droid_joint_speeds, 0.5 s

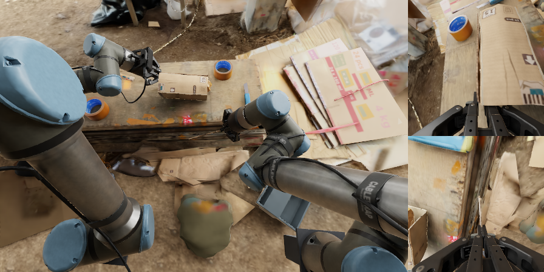R joints -40 -106 -129 -11 96 120, 423 -18 322, 17 36 -92, -91 -31 -29, 2. L joints -74 -117 -109 -32 55 106, 665 270 341, 31 -52 -80, -94 -3 -34, 12. Camera 93 17 1014, 39 6 -92, 8 -100 -3

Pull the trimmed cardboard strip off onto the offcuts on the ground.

[0.18, -0.82, -0.28, 1.18, -0.10, 0.08, 1.00, 0.10, -0.02, -0.47, 1.17, -0.23, 0.01, 0.86]
